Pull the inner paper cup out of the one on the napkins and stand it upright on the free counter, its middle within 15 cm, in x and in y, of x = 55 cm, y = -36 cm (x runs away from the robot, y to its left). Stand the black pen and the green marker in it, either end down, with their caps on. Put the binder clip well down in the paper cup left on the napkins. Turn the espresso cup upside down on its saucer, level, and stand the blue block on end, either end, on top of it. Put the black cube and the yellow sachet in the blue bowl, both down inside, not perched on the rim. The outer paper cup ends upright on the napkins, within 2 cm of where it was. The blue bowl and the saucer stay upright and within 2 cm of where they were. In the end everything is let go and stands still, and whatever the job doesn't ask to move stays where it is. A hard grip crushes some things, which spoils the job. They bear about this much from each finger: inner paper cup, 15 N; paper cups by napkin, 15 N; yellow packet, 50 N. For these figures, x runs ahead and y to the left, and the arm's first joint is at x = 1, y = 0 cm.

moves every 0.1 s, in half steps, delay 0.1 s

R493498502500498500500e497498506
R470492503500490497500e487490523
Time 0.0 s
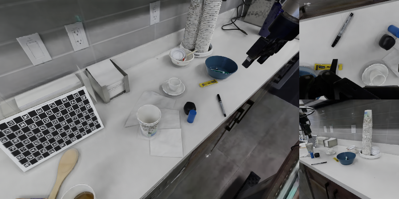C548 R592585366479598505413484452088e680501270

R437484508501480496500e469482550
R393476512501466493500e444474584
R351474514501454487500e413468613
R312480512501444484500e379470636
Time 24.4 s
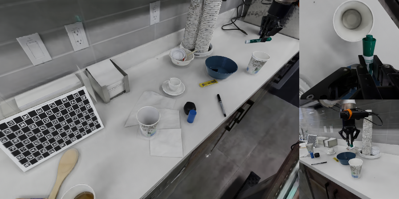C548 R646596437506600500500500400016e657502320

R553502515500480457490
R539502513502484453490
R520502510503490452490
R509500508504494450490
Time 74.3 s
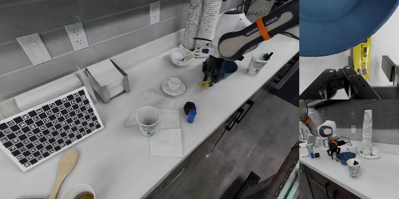C548 R582645409500600497536497407047e639511332

R495518512506500500500
R496516513506500500500
R496514510
R497512506
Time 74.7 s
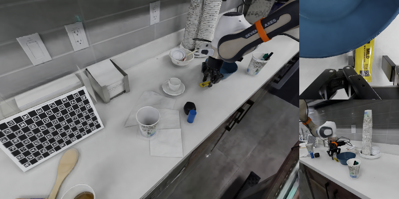C548 R581646410500600499536499407047e639512332

R499506504
hold
hold
R499496501
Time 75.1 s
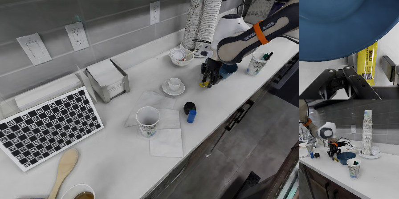C548 R581647411500600500536500407047e639513333

R499496501
R499496501
R499496501
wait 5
R501500499500500500475
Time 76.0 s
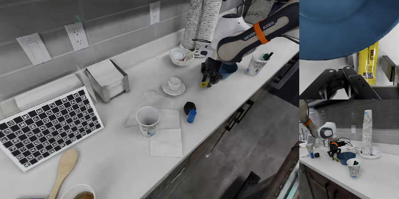C548 R581647411500600500536500407047e639513333

R501500499500500500475
R501500499500500500479
R501500499500500500488
hold
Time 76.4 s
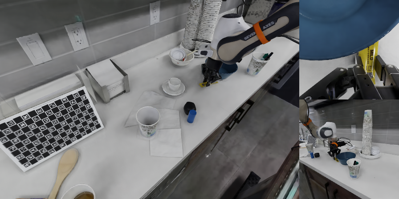C548 R581647411500600500536500407023e639513333

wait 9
R500484492
R498466485
R493442475
R492420466
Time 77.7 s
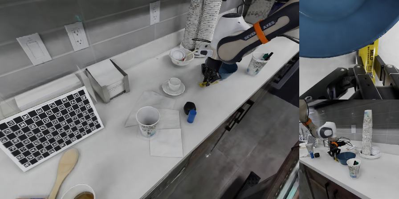C548 R580646411500600500536500407023e639512332

R494398465
R497384465
R498390472
R500402476
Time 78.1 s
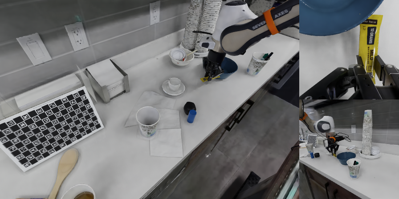C548 R579631408501600501537501407023e642507325

R500436482
R499466483
R496488486495500503500
R496498486495500503500
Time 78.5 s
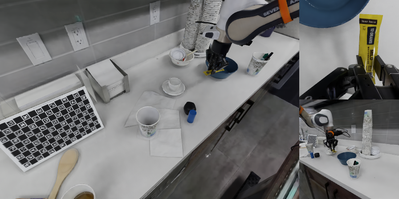C548 R580623407501600502536502407023e644504320

R495498488495500503500
R494496489495500503500
R494496492
R495494493
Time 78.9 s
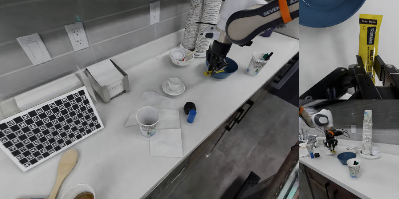C548 R579624406501600501535500406023e644504320

R497494497
R497494500
R499496501
hold
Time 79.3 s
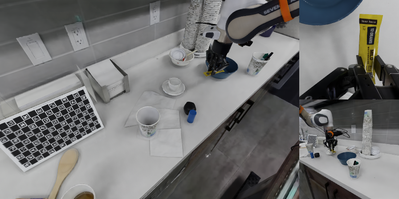C548 R579623405500600500536500407023e644504320

hold
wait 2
R512500519500516500500
R526502540500530500500
R542502559500546500500
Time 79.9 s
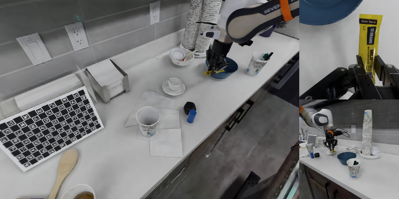C548 R580623406500600500534500406023e644504320

R551506572500554500500
R551512578500558500500
R550516579499558499500
R545518578499560499500
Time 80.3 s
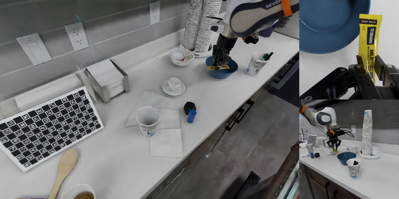C548 R588622416500600500508500400023e645505322

R544518580499560499500
R543520581500560500500
R544522580499560501500
R539540573497554500500
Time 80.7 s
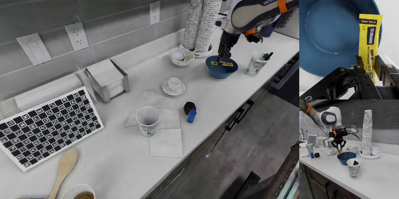C548 R594622424500600500483500401023e645507327

R535558566499546499500
R523580550499532499500
R511594536499522499500
R502596528501514499500
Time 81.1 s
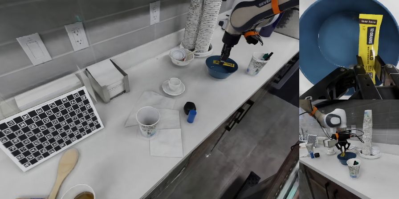C548 R600629431500600498464499407023e644511333

R497590524503510500500
R498574523504508501500
R500560521504506501500
R501540520504506501500
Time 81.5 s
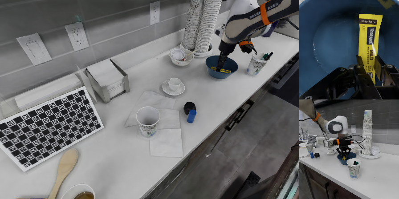C548 R600639432500600498462498408023e643514337

R501526520504506501500
R502518518504506501500
R502514518506506500500
R502514518504506498518
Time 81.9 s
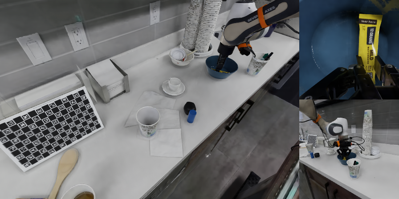C548 R600641432500600498462498408023e642515339

R504516517503504500518
R504516514503504500516
R502514513503502500506
R502508507
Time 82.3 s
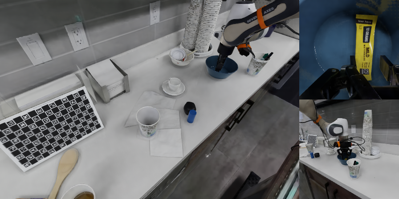C548 R600643434499600499460499409041e642516339

R500502503
R501472501
R501446501
R503412497
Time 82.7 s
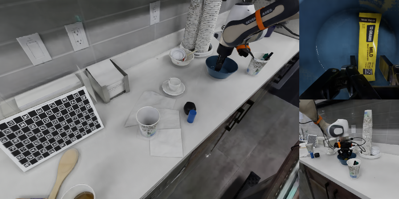C548 R600643435499600500459500409040e642516340

R505384488
R508378483497500497540
R509382478497500497540
R510420477497498497537
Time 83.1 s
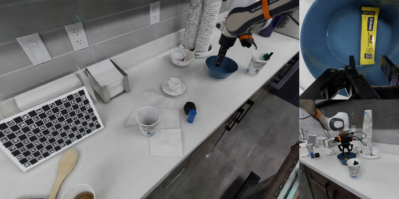C548 R599630437499600502459501409048e643513336

R509454475496498496528
R509482475496498496519
R507494477494498497510
R507494480
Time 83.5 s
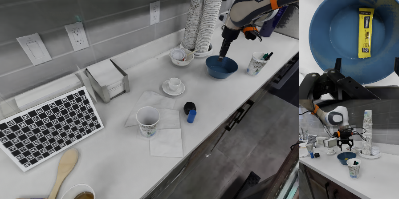C548 R599622437499600502459501409080e644511333

R507494480
R505494483
R504492487
R502492491
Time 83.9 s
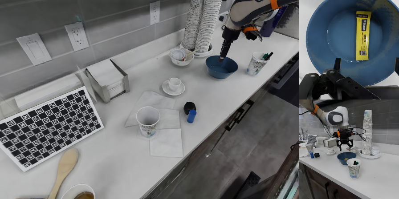C548 R600623435499600500459499409080e644511333

R501494493
R503496494
R503500494
R503502497
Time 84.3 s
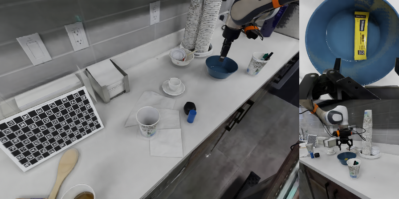C548 R600621434500600499459499409080e645510332

hold
hold
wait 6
R487502494503494500500e497498497
R451504467501476501500e491494486
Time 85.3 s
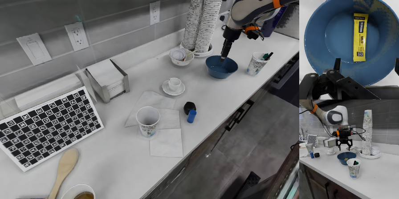C548 R600622434500600499460499408080e644510331

R405506426501452501500e480488471
R357510378500424500500e472482453
R323512329501402501500e465476434
R311512288501384501500e466470421
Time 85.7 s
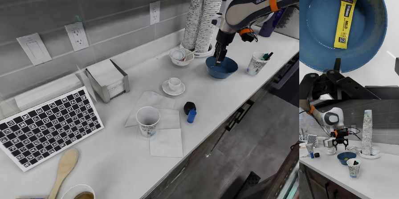C548 R586623423499600498485498401080e642509329

R373508339503414500500e479476436
R391508328503410500500e488474433
R409510320504402501500e495474431
R409514298504392501500e499474426
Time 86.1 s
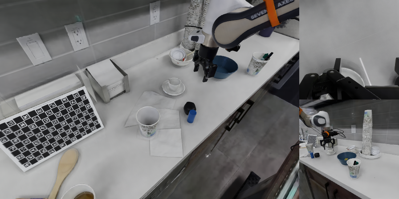C548 R561625395500600498535498406080e638506319

R418514292504394501500e502476426
R440510318503410500500e505480435
R469504376503436500500e507484453
R491500441501464501500e508490473
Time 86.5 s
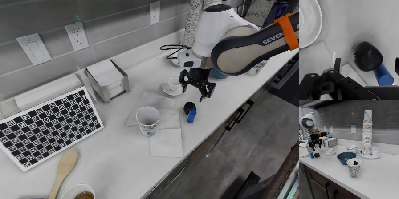C548 R547627361501600499580498439080e637503310

R502498486503484503500
R505498507502494504500
R502500510
R500500508
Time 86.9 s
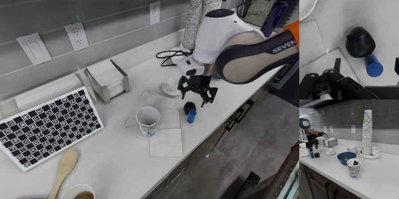C548 R548627358501600499584499445080e637502307

R500498506
R499498504
hold
R496498496
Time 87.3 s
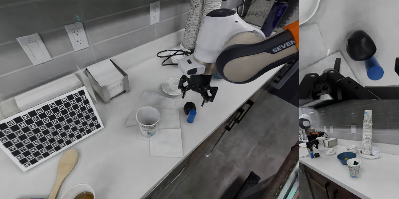C548 R548627360500600500584500446080e638502307

R495500493
R497500495
R498500496
hold
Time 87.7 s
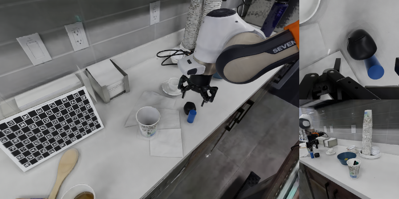C548 R548627359500600500584500446080e638502307

hold
hold
hold
hold
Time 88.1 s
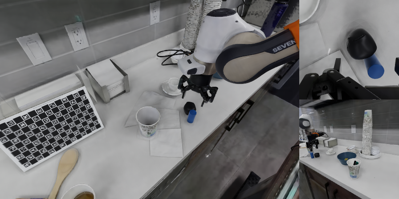C548 R548627359500600500584500445080e638502307

R501504501500484500500
R502506504500470500500
R502508507500456500500
R502510510500450500500
R502514513500448500500
